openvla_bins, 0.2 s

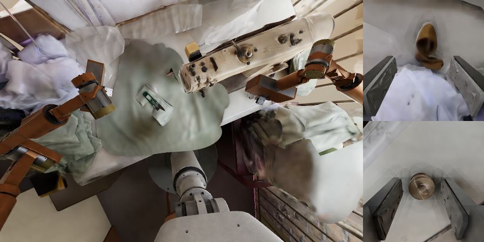R 334 -115 685, -11 7 99, -95 -31 -8, 30. L -334 -119 583, -42 -10 90, -18 98 3, 44. Camera 680, 8 4 -100

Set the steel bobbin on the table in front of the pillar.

128 128 128 128 128 128 115 128 128 128 128 128 128 134
